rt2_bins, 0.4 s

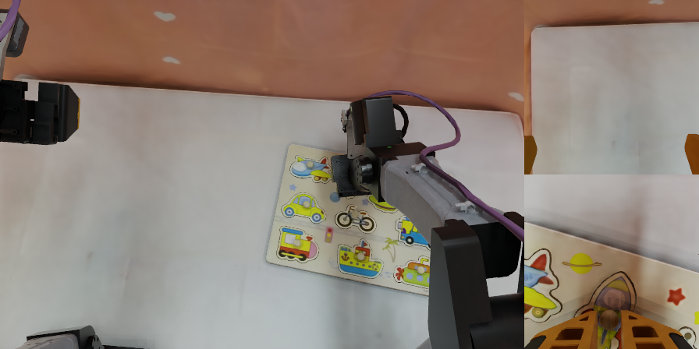R 346 -160 24, 33 5 -94, 17 -99 0, 11. L 280 274 319, 48 0 -88, -2 -100 -1, 93. Camera 24 -26 813, 37 3 -93, 8 -100 0

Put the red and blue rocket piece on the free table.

0 127 142 163 128 128 128 255 128 128 128 128 128 128 0
